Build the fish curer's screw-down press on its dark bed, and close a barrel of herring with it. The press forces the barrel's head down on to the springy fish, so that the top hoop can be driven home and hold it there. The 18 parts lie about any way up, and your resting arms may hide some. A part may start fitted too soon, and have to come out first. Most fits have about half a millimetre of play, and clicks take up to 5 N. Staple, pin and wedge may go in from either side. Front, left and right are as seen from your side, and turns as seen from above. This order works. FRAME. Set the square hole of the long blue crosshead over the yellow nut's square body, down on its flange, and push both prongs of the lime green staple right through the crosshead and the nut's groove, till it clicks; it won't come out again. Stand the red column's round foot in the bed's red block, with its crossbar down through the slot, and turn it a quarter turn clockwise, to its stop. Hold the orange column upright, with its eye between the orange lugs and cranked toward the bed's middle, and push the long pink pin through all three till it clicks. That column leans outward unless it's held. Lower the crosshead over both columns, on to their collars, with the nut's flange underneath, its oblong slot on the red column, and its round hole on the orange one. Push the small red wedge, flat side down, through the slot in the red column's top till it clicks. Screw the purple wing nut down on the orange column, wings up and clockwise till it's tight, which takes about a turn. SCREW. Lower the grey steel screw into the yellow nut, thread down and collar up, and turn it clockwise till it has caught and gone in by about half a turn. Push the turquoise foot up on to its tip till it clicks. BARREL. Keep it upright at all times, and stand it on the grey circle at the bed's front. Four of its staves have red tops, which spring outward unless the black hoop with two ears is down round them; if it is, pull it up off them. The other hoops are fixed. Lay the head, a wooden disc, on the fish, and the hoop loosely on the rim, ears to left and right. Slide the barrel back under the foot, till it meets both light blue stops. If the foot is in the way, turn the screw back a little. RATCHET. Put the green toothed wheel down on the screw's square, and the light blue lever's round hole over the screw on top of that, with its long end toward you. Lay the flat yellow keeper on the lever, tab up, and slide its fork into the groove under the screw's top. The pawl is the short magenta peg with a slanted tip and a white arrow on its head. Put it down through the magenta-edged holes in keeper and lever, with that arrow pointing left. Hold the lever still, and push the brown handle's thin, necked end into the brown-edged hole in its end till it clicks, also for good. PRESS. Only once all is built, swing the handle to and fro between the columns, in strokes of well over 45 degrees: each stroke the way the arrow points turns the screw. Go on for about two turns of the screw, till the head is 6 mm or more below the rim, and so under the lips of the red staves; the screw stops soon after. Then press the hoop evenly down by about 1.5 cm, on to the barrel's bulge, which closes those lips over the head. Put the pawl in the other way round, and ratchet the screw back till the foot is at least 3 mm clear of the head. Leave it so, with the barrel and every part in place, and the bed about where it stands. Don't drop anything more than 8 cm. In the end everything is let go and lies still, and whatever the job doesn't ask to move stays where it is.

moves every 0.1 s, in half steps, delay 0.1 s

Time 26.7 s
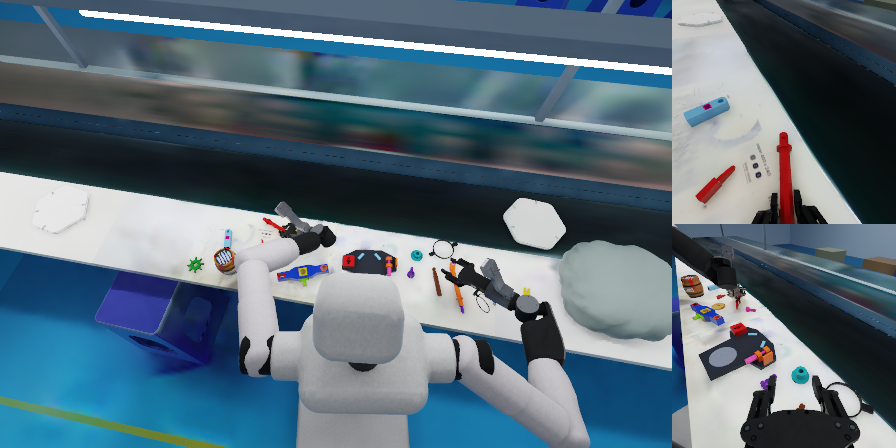C562 R585785358432533565569500573045e619736241 L436822413435564542554500584018e436734341

L500500500500500500485
L500500500500500500485
L500500500500500500485
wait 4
L500492500
L500484500
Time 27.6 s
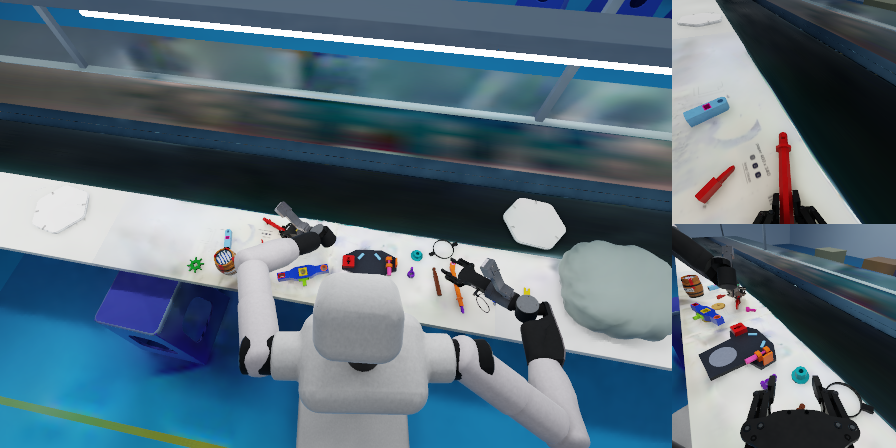C562 R585785358432534565569500573045e619736241 L436822413435564542555500584016e436734341

L498460500
L498442500500502500490
L502440498496518504490
L503450490492534508490
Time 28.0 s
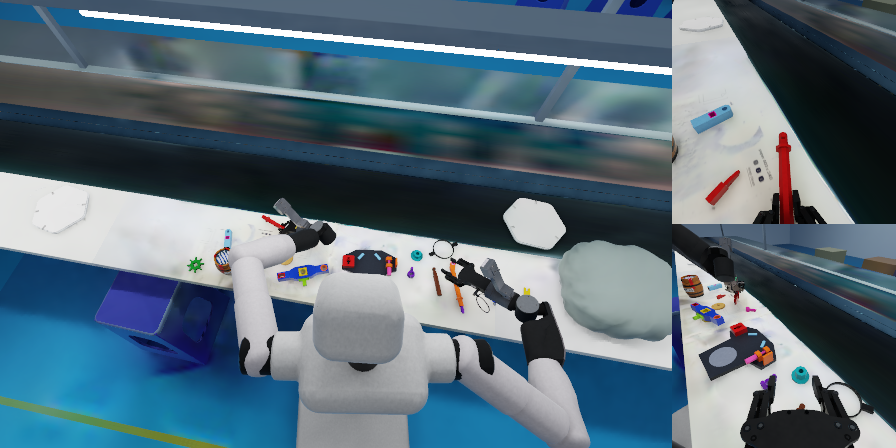C562 R585785358432534565569500573045e619736241 L437813413437564544558501581016e430728341

L505464480489544513490
L505468478489546513490
L507470478489548513490
L505468480489548513490
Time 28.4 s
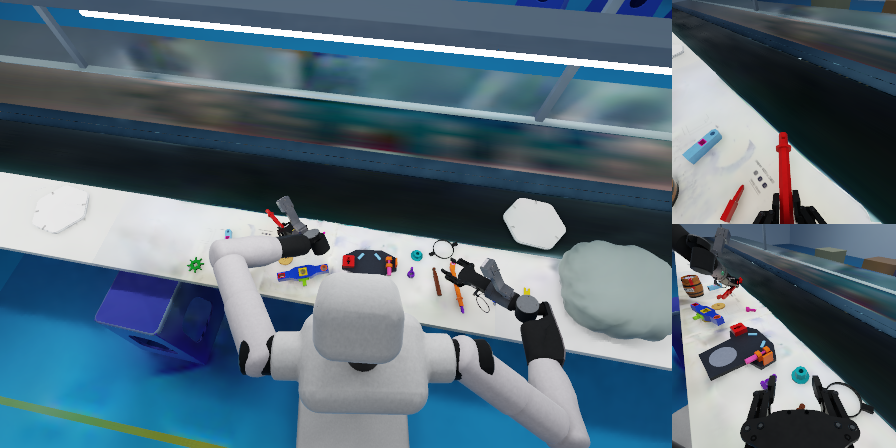C562 R585785358432534565569500573045e619736241 L438808409446563556578512561016e421720340

L505470478487548513490
L505468478487548513490e453442478
L505468478489546513490e453446472
L505466480489548513490
